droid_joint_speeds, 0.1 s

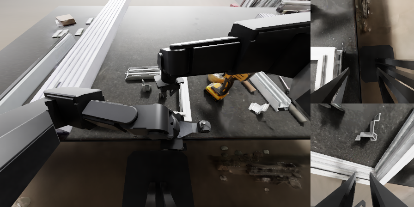R joints -78 16 97 -106 -102 -76 72, 473 -33 115, -14 -3 -99, 25 -97 0, 29. L joints 50 -19 -90 130 50 12 -71, 288 -70 112, -6 -53 -85, -100 8 3, 58. Torso joints 16. Base. Camera 218 23 481, 50 0 -87, -1 -100 0

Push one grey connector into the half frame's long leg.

[0.00, 0.00, 0.00, 0.00, 0.00, 0.00, 0.00, 0.70, 0.00, 0.00, 0.00, 0.00, 0.00, 0.00, 0.00, 0.40, 0.000, 0.046, 0.000, 0.00]
